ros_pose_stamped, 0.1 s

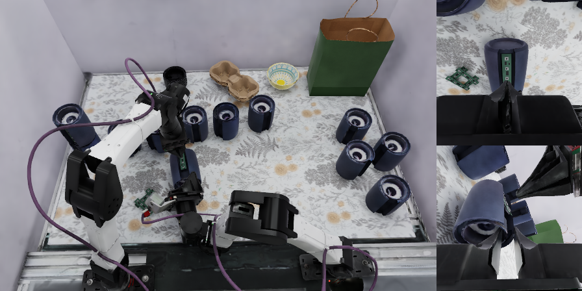R 269 94 86, 98 20 5, 3 -41 91, 18. L 332 120 127, 21 -6 -98, 15 -98 9, 0. Camera -178 11 952, 54 -1 -84, -6 -100 -3
right_pose: {position: {x: 0.2686, y: 0.0937, z: 0.0861}, orientation: {x: 0.538, y: 0.431, z: 0.643, w: 0.333}}
right_gripper: {position: 0.0180}
left_pose: {position: {x: 0.3324, y: 0.1200, z: 0.1271}, orientation: {x: 0.991, y: 0.082, z: 0.104, w: 0.036}}
left_gripper: {position: 0.0000}

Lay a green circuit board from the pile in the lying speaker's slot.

right_gripper: {position: 0.0000}
left_pose: {position: {x: 0.3350, y: 0.1190, z: 0.1214}, orientation: {x: 0.991, y: 0.082, z: 0.099, w: 0.034}}
